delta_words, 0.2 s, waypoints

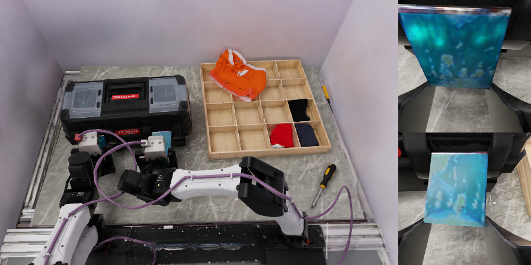R -106 829 414, -2 32 95, 99 -9 5, 66. L -320 880 432, -12 45 89, 99 -1 14, 64. Camera 949, 2 85 52, 100 -2 0

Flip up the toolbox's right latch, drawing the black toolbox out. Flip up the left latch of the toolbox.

R left 3 up 26 away 2 tipaway 4 cw 2 tipleft 4 close 8 L right 9 up 26 near 26 tipaway 3 ccw 2 close 7
